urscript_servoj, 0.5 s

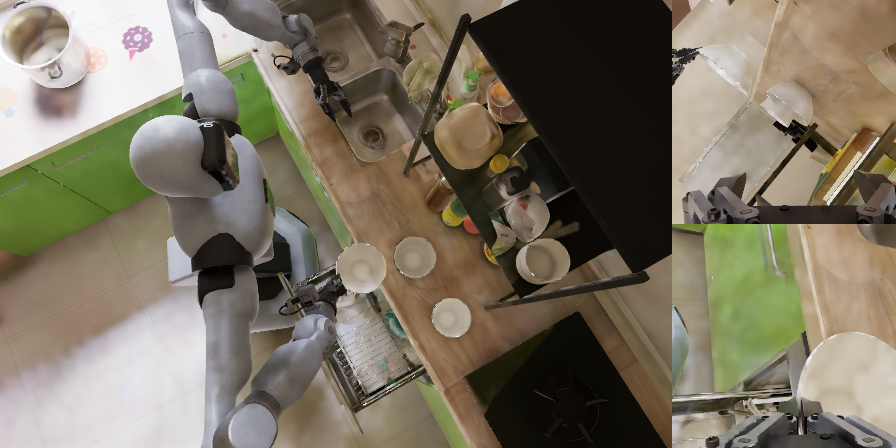R joints -69 -32 -3 142 23 5 -9, 255 -172 503, 29 56 -78, 88 16 45, 4. L joints 18 10 56 -99 82 1 -67, 335 285 568, 37 -91 -21, 63 41 -65, 85. Camera 222 -351 1873, 3 23 -97, 99 -14 0
servoj([-1.2058, -0.5507, -0.0563, 2.4704, 0.3992, 0.0952, -0.1544]) # right
rq_move(245) # right
servoj([0.3080, 0.1693, 0.9844, -1.7337, 1.4311, 0.0261, -1.1626]) # left
rq_move(12) # left

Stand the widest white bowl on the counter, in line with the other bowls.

servoj([-1.6101, -0.3526, 0.5785, 2.4601, 0.4706, -0.1756, -0.3427]) # right
rq_move(255) # right
rq_move(11) # left
